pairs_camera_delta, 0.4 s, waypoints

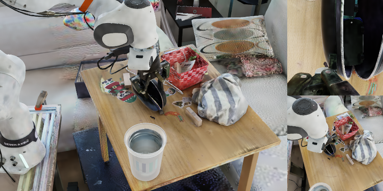R 33 -15 1205, 15 69 70, 85 -46 27, 57. Camera 867, -1 -75 -66

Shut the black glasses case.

position x=-7 y=+6 z=+4 rotation rx=+0.0 ry=-1.6 rz=+0.3 grip=-4
